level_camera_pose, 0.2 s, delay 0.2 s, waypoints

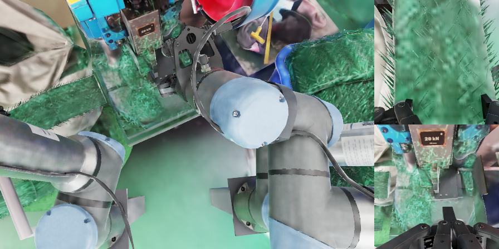R 4 497 248, -27 79 56, 90 0 43, 0. L -495 780 192, 44 87 23, 46 0 -89, 69. Camera 791, 5 97 25, 100 -5 0
R501624312473579556590500543000 L376695298544587523546500411069

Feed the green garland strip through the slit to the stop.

R501624312474579555590500543000 L376694299544587523546500411028
